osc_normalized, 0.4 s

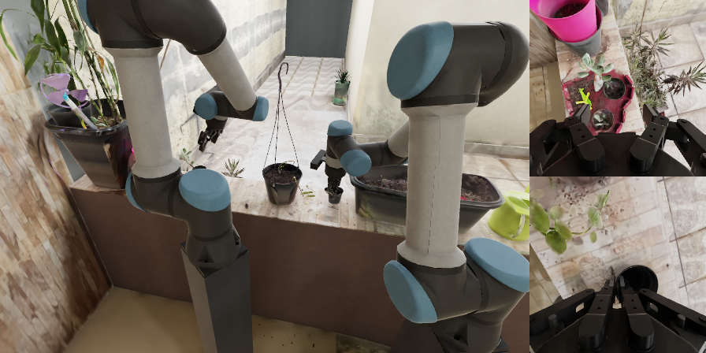R 411 21 63, 14 -3 -99, 95 -26 14, 5. L 423 533 191, 7 41 -91, 99 -15 0, 75. Camera -499 12 712, 80 25 -55, 29 -96 0

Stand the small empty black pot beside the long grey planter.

[-0.002, 0.000, -0.012, 0.000, 0.000, 0.000, 0.99, 0.000, 0.000, 0.000, 0.000, 0.000, 0.000, -0.76]
